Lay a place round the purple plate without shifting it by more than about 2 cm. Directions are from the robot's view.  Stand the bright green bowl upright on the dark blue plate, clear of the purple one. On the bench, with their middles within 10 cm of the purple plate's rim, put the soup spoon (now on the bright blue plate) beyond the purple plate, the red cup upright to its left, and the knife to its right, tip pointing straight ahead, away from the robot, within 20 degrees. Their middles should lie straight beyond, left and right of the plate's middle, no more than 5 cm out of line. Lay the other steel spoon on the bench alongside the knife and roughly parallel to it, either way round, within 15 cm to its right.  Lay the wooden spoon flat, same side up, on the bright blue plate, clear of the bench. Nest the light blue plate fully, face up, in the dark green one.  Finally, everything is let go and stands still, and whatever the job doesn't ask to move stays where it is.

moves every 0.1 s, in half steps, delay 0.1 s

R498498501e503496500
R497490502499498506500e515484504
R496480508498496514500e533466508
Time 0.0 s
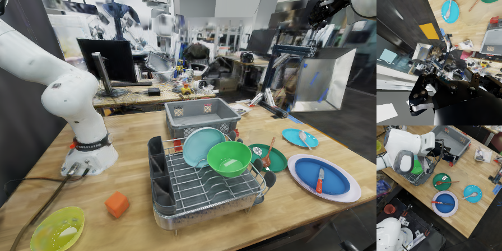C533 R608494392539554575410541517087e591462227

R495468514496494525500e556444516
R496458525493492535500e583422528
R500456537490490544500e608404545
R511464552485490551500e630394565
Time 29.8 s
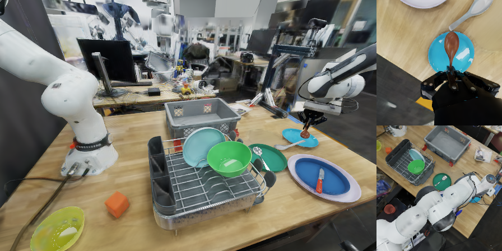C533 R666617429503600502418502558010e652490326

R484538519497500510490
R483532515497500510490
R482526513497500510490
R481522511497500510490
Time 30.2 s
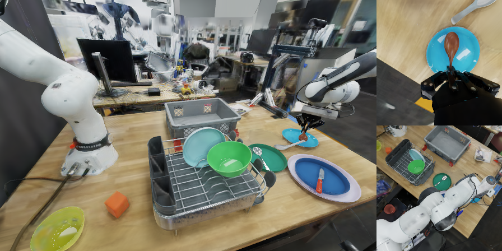C533 R667623430503600501418502558010e653496328

R483522510497502510490
R482522509497502510490
R482522509499502508490
R482522509499500508490
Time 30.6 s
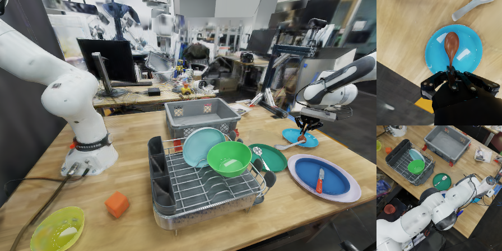C533 R667627430503600501418502558010e653499329

R482518509499500508490
R482512509499500508490
R483506510499502508490
R483502510499502508490
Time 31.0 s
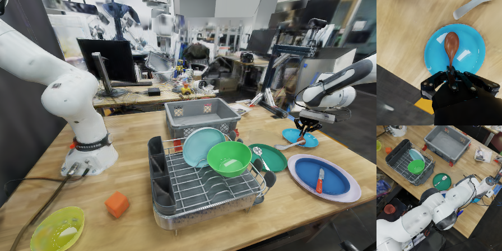C533 R667629430503600500418502557010e653501329

R483500510499502508490
R482500509499502508490
R484502505498500507490
R490502503
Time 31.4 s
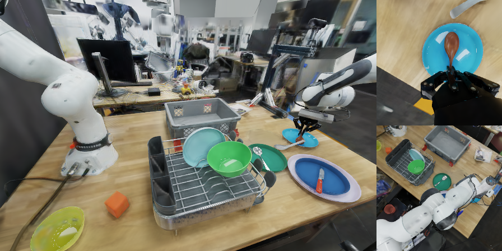C533 R666629431501600501418500558010e653502330

R496502501
hold
hold
hold
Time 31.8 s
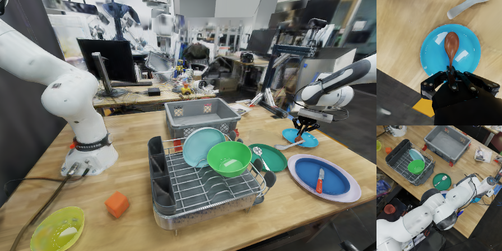C533 R665629432499600500418499558010e654503330

hold
hold
R499498498500500500516
R499498498500500500516
R500498497500500500516
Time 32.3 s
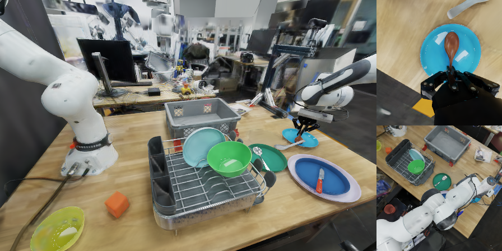C533 R665629432499600500418499558013e654503330

R500498497500500500509
hold
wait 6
R498450497
R495404494
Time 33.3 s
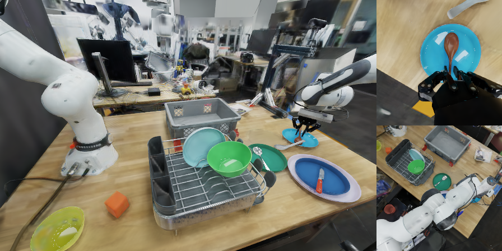C533 R665629432499600500418499558026e654502330

R472394479500494500500
R450402455497488500500
R431424437497484500500
R420454425496480498500
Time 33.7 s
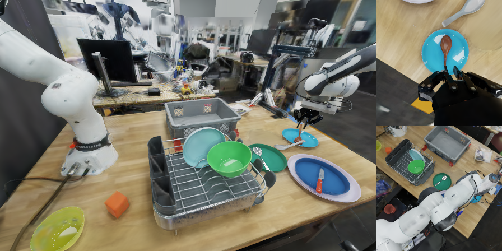C533 R661616432498600501417498555026e652493327

R417474422498478497500
R420484425501478494500
R446490440501482494500
R448490444502482493505
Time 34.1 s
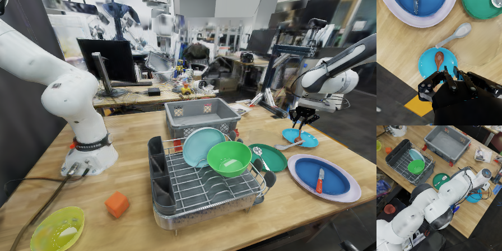C533 R648612423497600499412498547026e648483324

R447488445504480495505
R437486442504478495500
R450486452504482495500
R447484452504482495500
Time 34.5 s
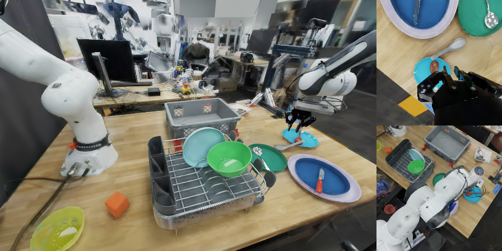C533 R638612416497600498408498538031e644478321

R444484452506482495500
R436486448506480495500
R450488455506482495500
R446486453504482495500
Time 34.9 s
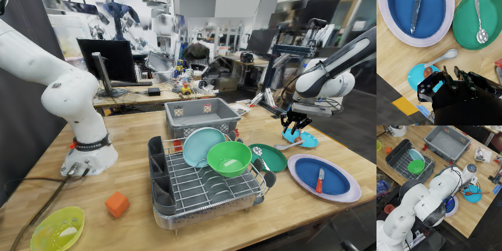C533 R628611409497600498405498530031e641473318

R444486452504480495500
R438484449505478496500
R450486460506482495500
R447486459506482495506
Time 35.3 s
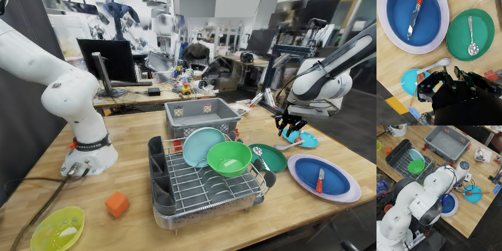C533 R618610402498600497402498521031e638470315

R445486456506482495506
R436486453506480498505
R450486462506484498500
R447486462506484498500
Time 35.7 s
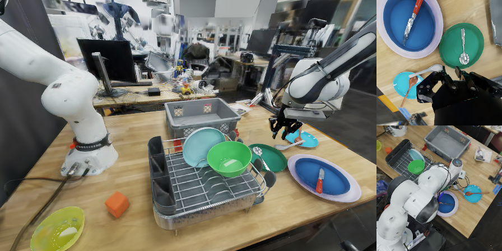C533 R608609395498600497401498512037e634467312

R446486460505482496500
R442486458506480495500
R448488464508482497500
R459500471508486497500
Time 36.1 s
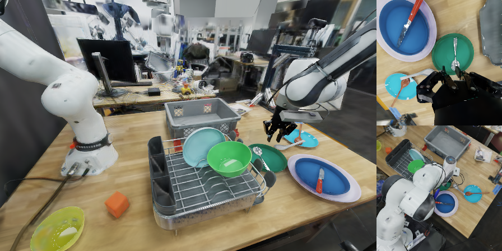C533 R600608390498600497400499504037e632465310

R472510479506490498500
R480518487506494498500
R484520492506496498500
R486520498506496498500
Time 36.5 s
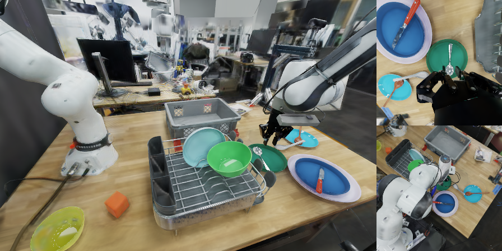C533 R593609384499600497400499497037e629464309

R486522501506496498500
R485522503506498498500
R485524503506498498500
R485524503507498500500
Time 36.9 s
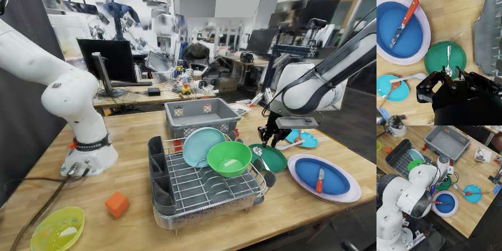C533 R591611382499600497400499495037e628464309

R486520505507498500500
R490516507506500498500
R494512509
R496510511506502498500
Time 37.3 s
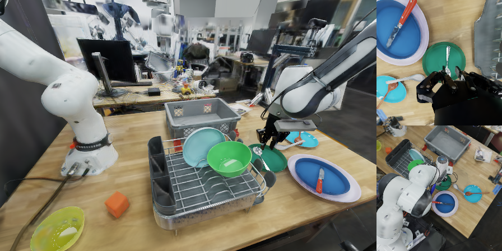C533 R590613381499600497400499493037e627465309

R497508512506502498500
R498508511506502498500
R498508511
R499506508
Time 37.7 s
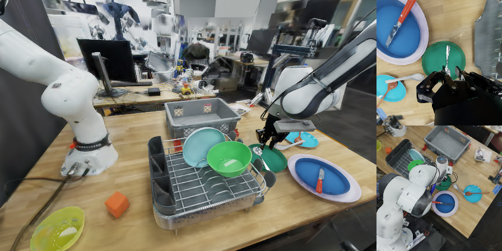C533 R589613382499600499400499493037e627466309

R500504507
R502502506
R502500506
R501498504
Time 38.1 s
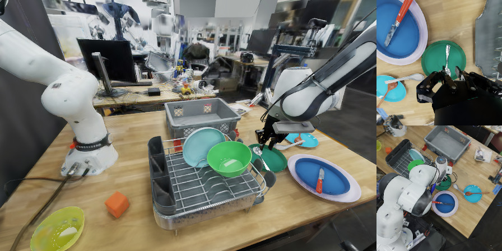C533 R589614382500600500400500494037e627466310

R501498504
hold
hold
hold
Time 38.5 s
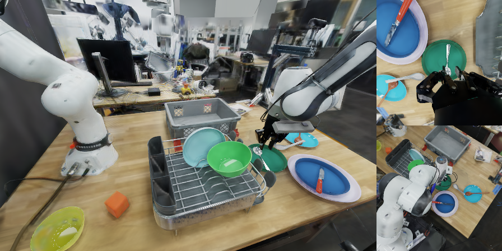C533 R589614383500600500400500494037e627466310

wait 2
R500524497
R500546497
R499566498
R496578501
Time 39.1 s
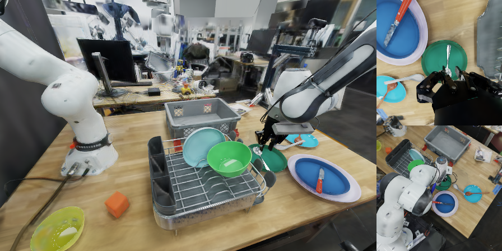C533 R589617382500600499400500494037e626468311

R495570504
R495560506
R496542508
R497528510
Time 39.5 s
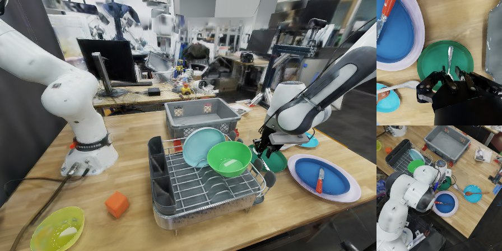C533 R589627381500600499400500493037e624474315

R497518510
R498514507
R496510505
R498510504
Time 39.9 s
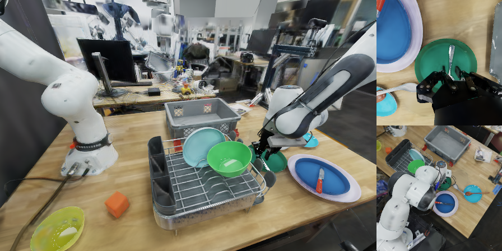C533 R589630382500600499400500493037e624477317

R498508504
R500510503
R500508503
R500508503
R500508503
R500508503
R498508501501502502463
R500508500501502502463
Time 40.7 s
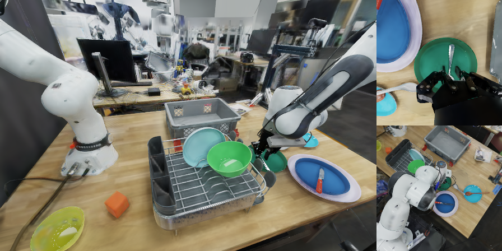C533 R589630383500600500400500494036e623477317

R502510499500502500465
R505510496498502501474
R505510494497500500483
R505510494497500500492
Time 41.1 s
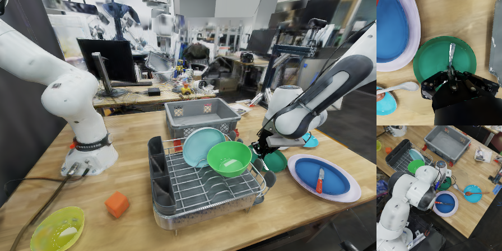C533 R588630383499600500400499494006e623477317

R505510494497500500495
R505510494497500500495
R505510494497500500495
R505510494
R505510494
R505510494
R505510494
R505476494
R505442494
R505408494
R506376491
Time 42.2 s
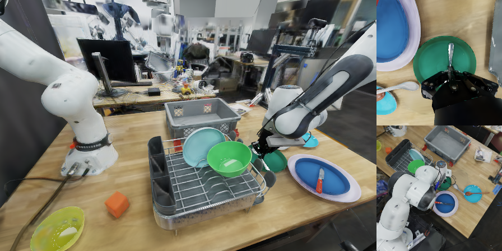C533 R588629384499600501400499494005e623476316

R507390485
R507416475
R506448468
R507470465494500502495
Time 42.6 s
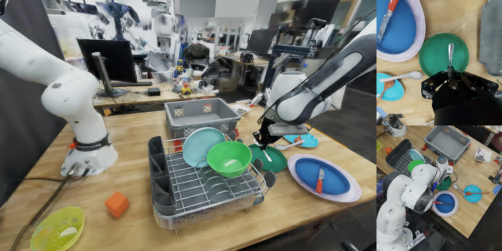C533 R588618387500600502400501494005e625470313

R505476466494500502495
R504476475
R502478486
R501484494
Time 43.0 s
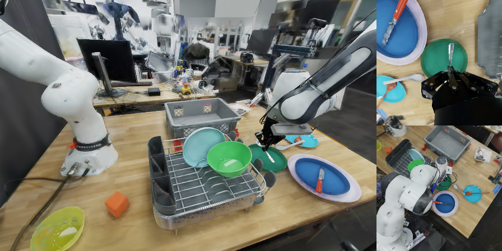C533 R589616383500600500400500495005e626468311

R499492498
hold
R500506503
R498506504
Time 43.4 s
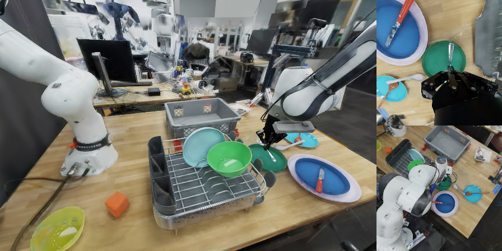C533 R589614382500600500400500495005e627466309

R499506506
R499506506
R499506506
R499506506
R499506506
R499506506
R498504507
R498504507
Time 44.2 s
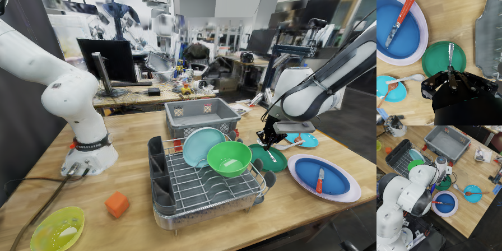C533 R589614382500600499400500494005e627466310

R498502507
R498502507
R498500504
R498500504
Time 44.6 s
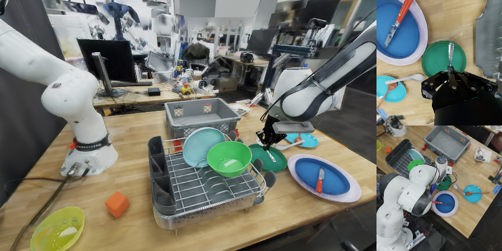C533 R589614382500600499400500494005e627466310

hold
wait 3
R529500496
R560500493500498500495
R587500490500496500495
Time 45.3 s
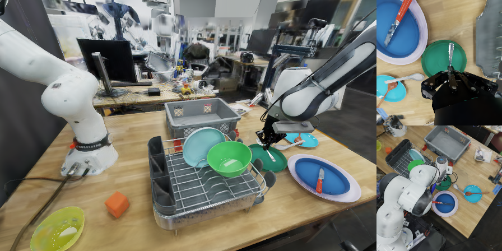C533 R590614383500600499400500494005e627466310

R605498484500494500495
R609494479501494502495
R605488474503494500495
R601482472503494500495
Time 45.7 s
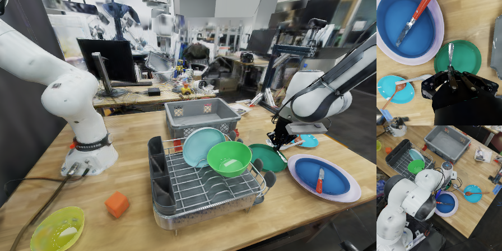C533 R604617384500600499400500492005e633466311

R599480469503494500495
R599478469503492500495
R599478469503492500495
R599480469503492500495
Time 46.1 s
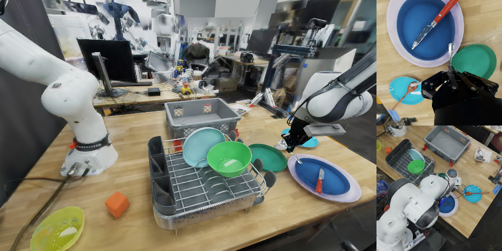C533 R619617382499600499401499489005e640464311

R597480470503492500495
R596480471502492499495
R596480471502492499495
R594480473503492500495
